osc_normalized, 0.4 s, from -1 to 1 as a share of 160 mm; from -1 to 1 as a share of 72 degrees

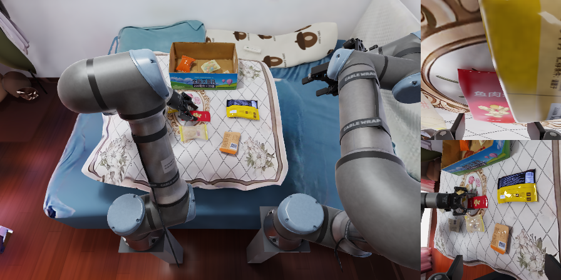R 388 -331 329, 23 65 -72, 1 -75 -67, 88. L 529 81 20, -1 -69 -72, 100 1 -3, 70. Camera -192 -9 931, 53 2 -85, 0 -100 -2

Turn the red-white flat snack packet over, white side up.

[0.000, 0.000, 0.000, 0.000, 0.000, 0.000, -0.99, 0.000, 0.002, -0.011, 0.000, 0.000, 0.000, -0.61]
